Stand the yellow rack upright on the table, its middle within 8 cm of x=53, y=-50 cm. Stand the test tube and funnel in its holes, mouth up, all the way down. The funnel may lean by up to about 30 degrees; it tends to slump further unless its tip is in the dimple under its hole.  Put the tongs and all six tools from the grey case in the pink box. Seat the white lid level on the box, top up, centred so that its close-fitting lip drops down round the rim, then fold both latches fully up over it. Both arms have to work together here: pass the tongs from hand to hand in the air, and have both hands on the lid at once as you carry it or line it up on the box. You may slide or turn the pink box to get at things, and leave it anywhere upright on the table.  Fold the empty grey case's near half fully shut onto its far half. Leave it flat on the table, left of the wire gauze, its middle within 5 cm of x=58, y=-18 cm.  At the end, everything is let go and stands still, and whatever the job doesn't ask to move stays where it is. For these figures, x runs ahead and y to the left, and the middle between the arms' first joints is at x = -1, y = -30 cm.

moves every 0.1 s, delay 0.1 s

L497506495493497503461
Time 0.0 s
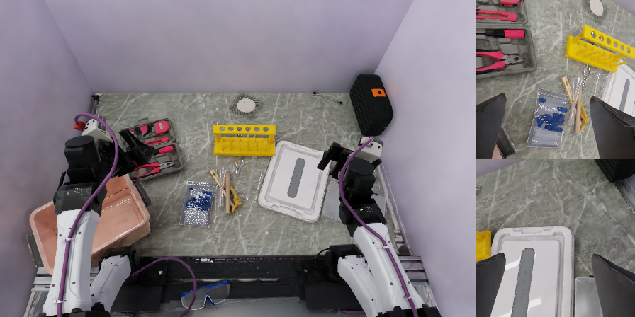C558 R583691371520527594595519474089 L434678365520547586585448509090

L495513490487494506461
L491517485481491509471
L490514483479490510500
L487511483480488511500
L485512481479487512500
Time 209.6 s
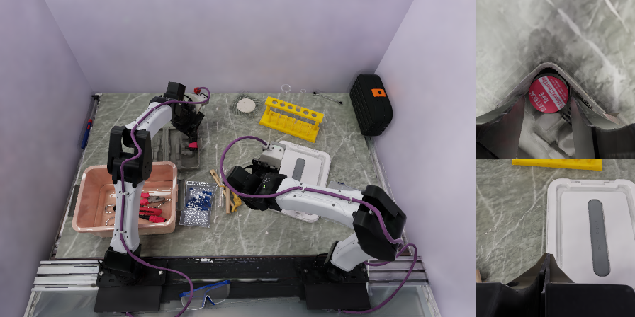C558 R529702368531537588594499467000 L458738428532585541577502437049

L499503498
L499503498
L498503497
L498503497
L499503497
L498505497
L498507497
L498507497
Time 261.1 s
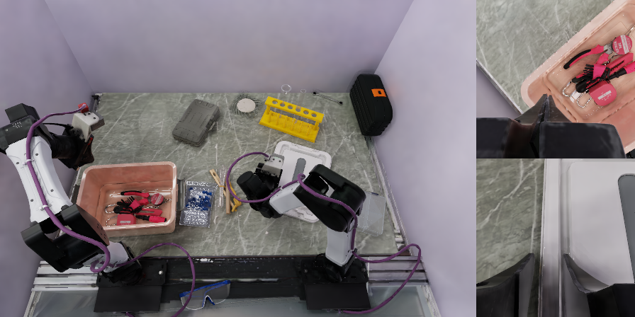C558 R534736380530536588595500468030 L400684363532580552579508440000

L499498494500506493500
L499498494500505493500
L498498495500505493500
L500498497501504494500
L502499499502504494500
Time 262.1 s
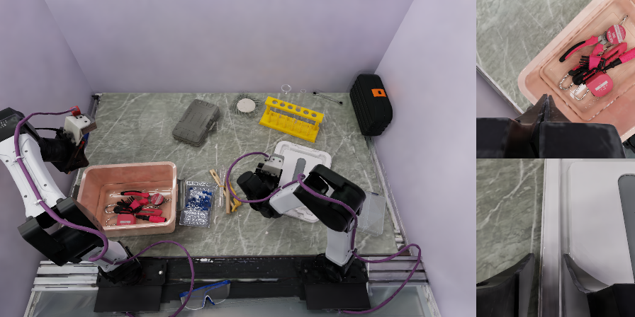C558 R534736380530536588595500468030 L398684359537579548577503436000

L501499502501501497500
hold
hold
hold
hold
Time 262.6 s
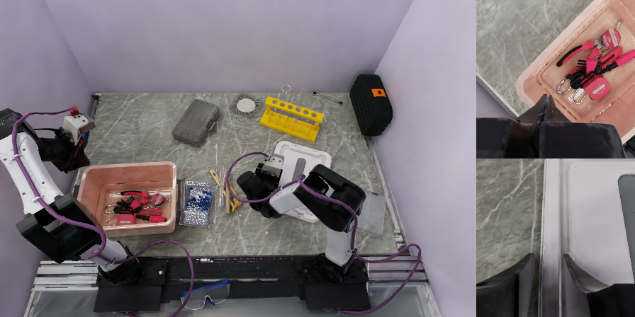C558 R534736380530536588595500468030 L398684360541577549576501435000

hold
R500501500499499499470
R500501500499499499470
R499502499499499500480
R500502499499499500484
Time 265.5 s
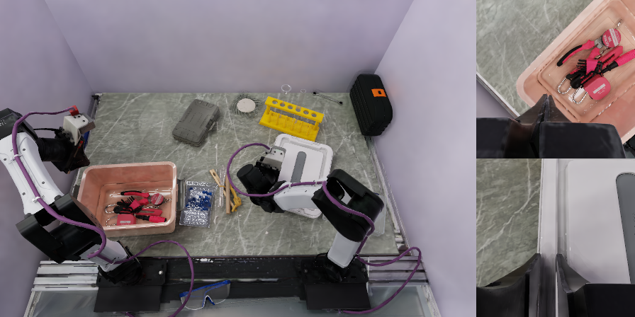C558 R533726381529536589595500469017 L398684360541577548576501435000

R502504498
R502505498
R502504498
R501503498
R501503499
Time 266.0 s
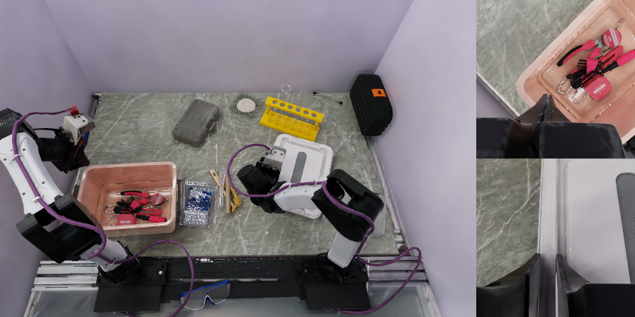C558 R534726381529536589595500469017 L398684360541577549576501435000

hold
hold
R487494494499495500490
R475488488499490500490
R464481482499485500490
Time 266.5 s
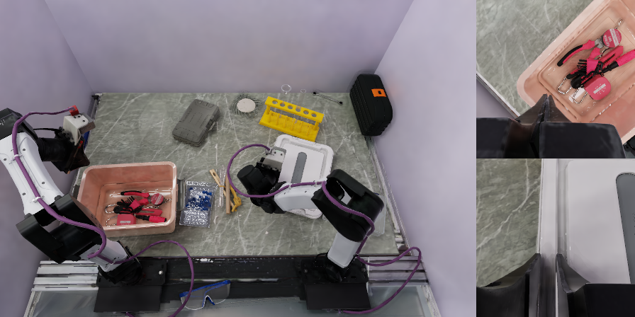C558 R533726380528537589595499470017 L398684360541577549576501435000

R467481485499487501490
R466479486499487501490
R465479486499486500490
R458476484499483500490
R463479487499485502490
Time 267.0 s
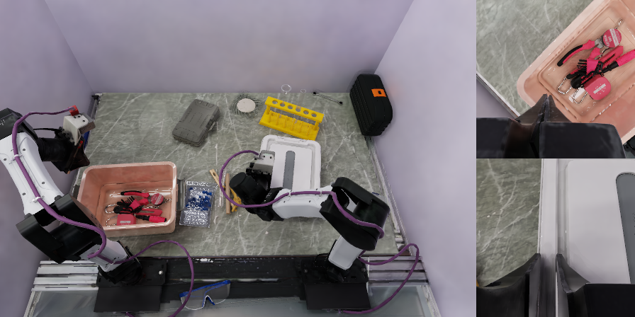C558 R523721373515536592599497485017 L398684360541577549576501435000

R463476487499485502490
R462476486498485502490
R456473482498482501490
R462476485499485502490
R463476485499484502490
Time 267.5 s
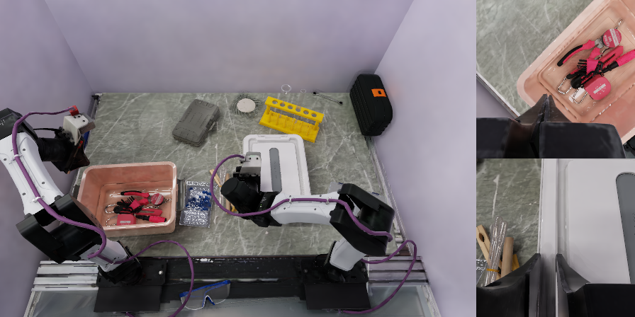C558 R510714367498537593600497503017 L398683360541577549576501435000

R464476484499484501490
R457472480498481501490
R447463474499476503490
R441458470499473503490
R443461470499473503490
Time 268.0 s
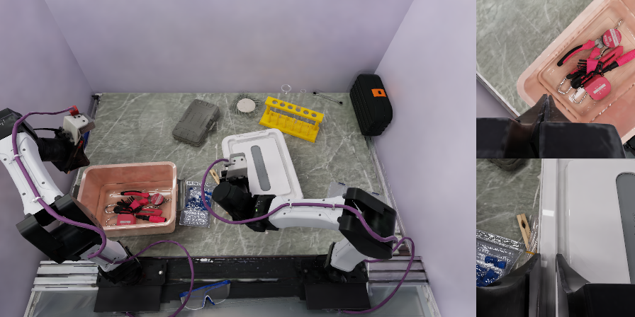C558 R498707361481537591597496522017 L398683360541577549576501435000

R446464471499473502490
R455472475498477502490
R456475475498476501490
R454475473498475502490
R457478475499477503490
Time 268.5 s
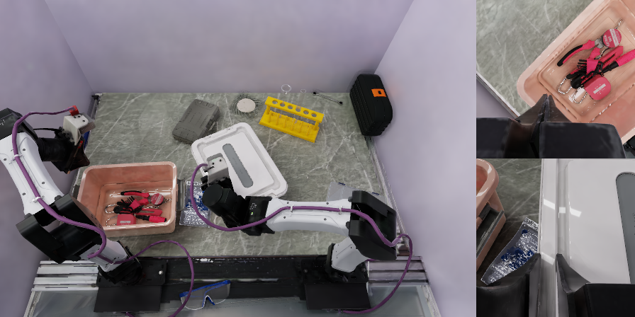C558 R483698352458538582588496547017 L398683360541577549576501435000

R453482473499476503490
R450487471499474502490
R455488476499478503490
R451489473499475504490
R449489471499473504490
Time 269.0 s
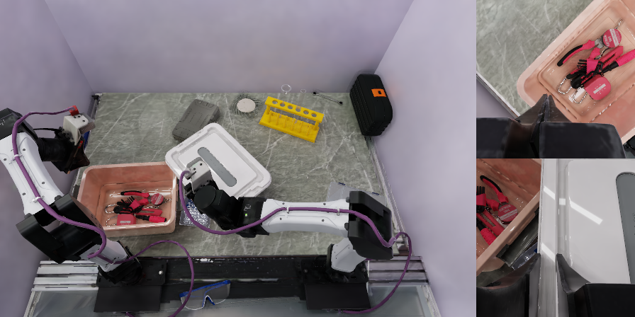C558 R471695345441541570575495566017 L398683360541577549576501435000

R454487476499477506490
R449485473499475507490
R447483471499473507490
R453482476499477508490
R450481474499475508490
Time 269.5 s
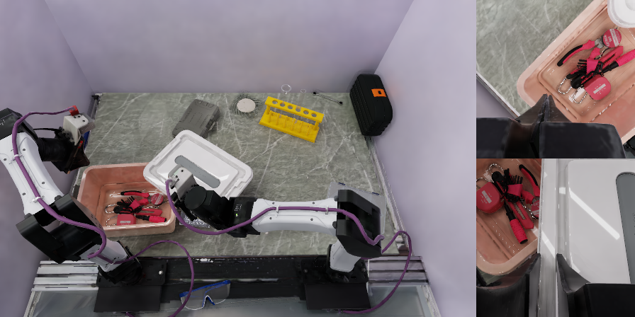C558 R460697338428544553557495582017 L398683360541577549576501435000

R450482473499473508490
R443481471499469508490
R441481469499467508490
R455482475499474508490
R460482477499475507490
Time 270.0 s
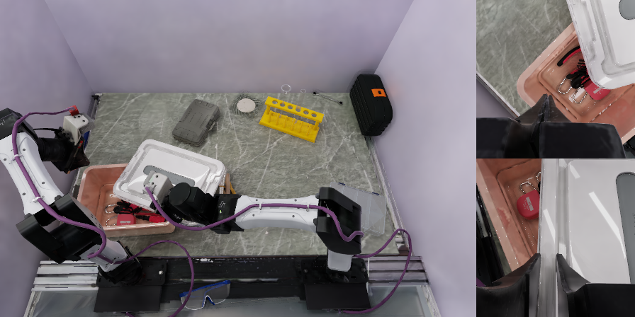C558 R445697331416544531533497594017 L398683360541577549576501435000

R464483479499477507490
R462481480499477507490
R469484484499481506490
R475486486499483505490
R478486488499485505490
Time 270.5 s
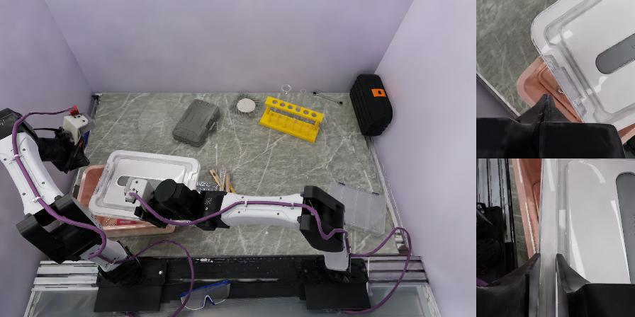C558 R436696325411543513513499599017 L398683360541577549576501435000

R477484490499486506490
R478484490498487506490
R479485490498487506490
R480485490498488506490
R480485491499488506490
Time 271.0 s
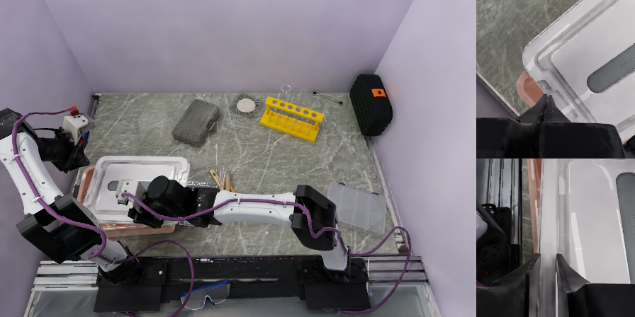C558 R431696323410544504504499600017 L398683360541577549576501435000

R482484491499489506490
R485484493499490507490
R488484494499492507490
R489484495499493507490
R489484496499494507490
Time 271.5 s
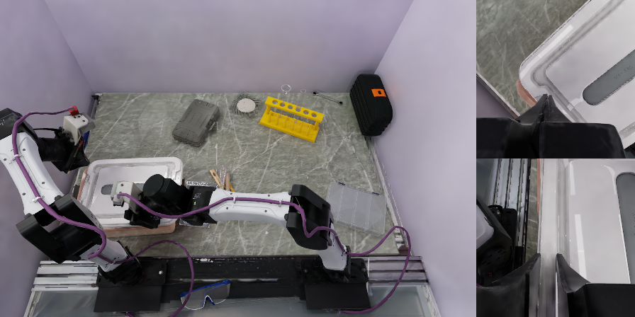C558 R429696322410544498498500600017 L398683360541577549576501435000

R489484496499494507490
R490485497499495506490
R491487497499497506490
R494490498500498504490
R496494498
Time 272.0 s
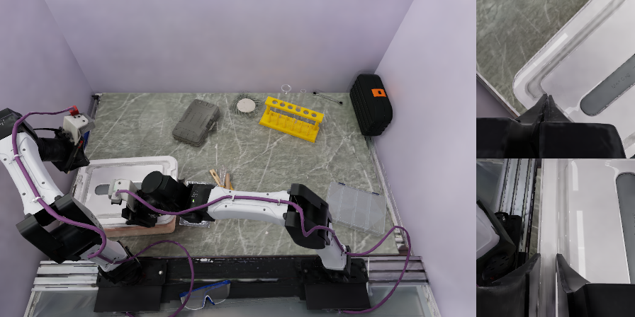C558 R427694321409541494493501600017 L398683360541577549576501435000

R498497499
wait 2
R501502500
R501502501
R501502501
R501502501
hold
R501502501
hold
R501502501
hold
R501502500 L500505500500500499500
R500502501498500498490 L499509501499500498500
R500503502498499498490 L499514502
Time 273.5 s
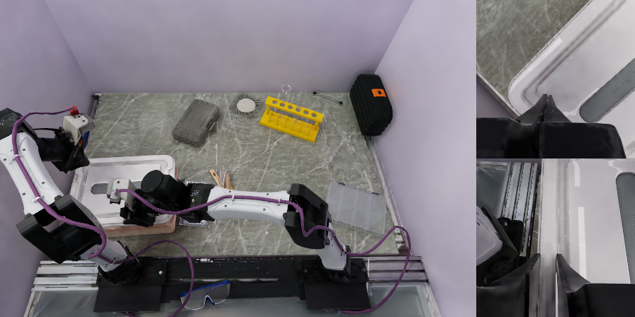C558 R426692321408539493493500600017 L398683360541577549576501435000

R500503502498499497490 L499519502498500497500
R501502503498499498490 L501518501498500496500
R501501502498499498490 L501518501498500496500
R501499501498499498490 L501517501498500496500
R500499500498498498490 L501518501497500496500
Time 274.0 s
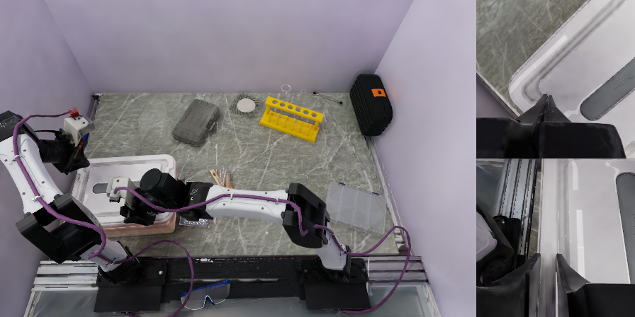C558 R426693322409541493493501600017 L397686360540577549576501435000

R500499499497498498490 L501519501497500495500
R501500500497498498490 L501519502497500495500
R501501500497498498490 L502521501497500494500
R501501500498498498490 L502519501497500495500
R501500499498499498490 L503515501498500495500
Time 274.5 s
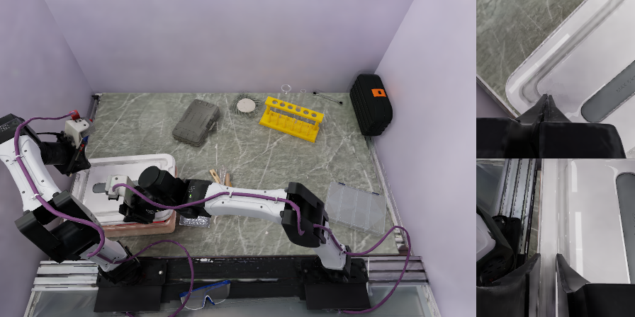C558 R426693323410542492492502600017 L396689361541577548577500436000

R501500498 L503512501498500495500
R501499498 L504511501498500495500
R501499498 L504511500498500495500
R501499498 L504511500498500495500
R501500498 L504510500498500495500
